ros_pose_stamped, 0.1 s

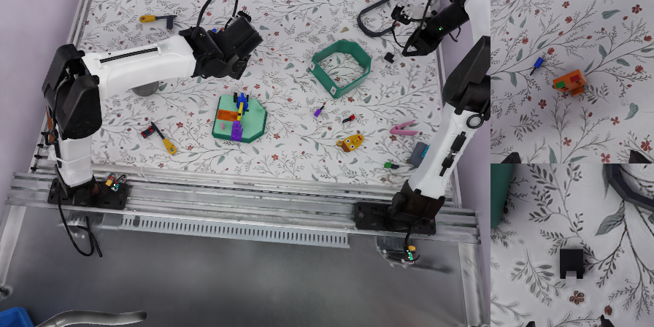R 480 -443 80, 13 22 -97, 84 -54 -1, 42. L 374 67 142, 69 3 -72, -31 -89 -33, 71. Camera -154 -21 854, 31 2 -95, 8 -100 1
right_pose: {position: {x: 0.4797, y: -0.4435, z: 0.0796}, orientation: {x: -0.870, y: -0.476, z: -0.111, w: 0.068}}
right_gripper: {position: 0.0423}
left_pose: {position: {x: 0.3740, y: 0.0669, z: 0.1417}, orientation: {x: -0.904, y: 0.208, z: -0.361, w: 0.097}}
left_gripper: {position: 0.0714}

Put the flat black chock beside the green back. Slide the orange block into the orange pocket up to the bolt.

right_pose: {position: {x: 0.4804, y: -0.4434, z: 0.0826}, orientation: {x: -0.870, y: -0.476, z: -0.112, w: 0.065}}
right_gripper: {position: 0.0426}
left_pose: {position: {x: 0.3956, y: 0.0727, z: 0.1219}, orientation: {x: -0.922, y: 0.081, z: -0.379, w: 0.021}}
left_gripper: {position: 0.0717}
